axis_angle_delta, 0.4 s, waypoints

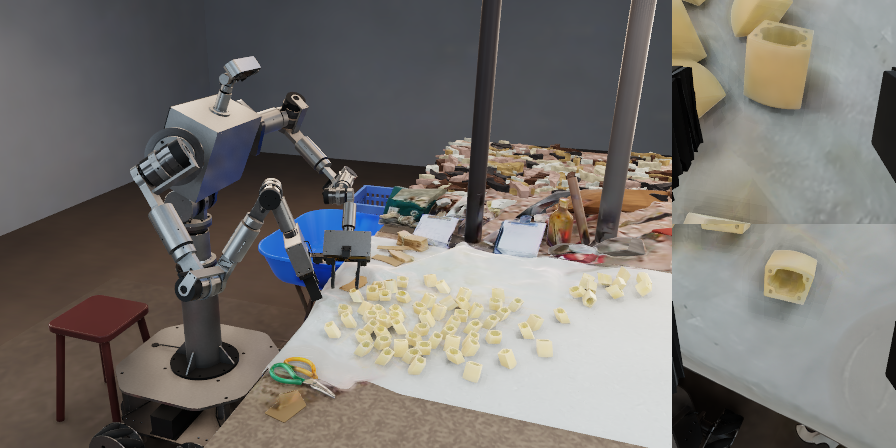R 412 -323 145, 31 16 -94, 46 -89 0, 72. L 432 -134 77, 19 -71 -68, -96 -26 1, 61. Camera 967 -1676 858, -32 88 -34, 94 34 0

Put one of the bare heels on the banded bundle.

left position: 1.7 -5.4 -4.6; rotation: 0.20 -0.75 -0.63 0.8; gripper: 6.0
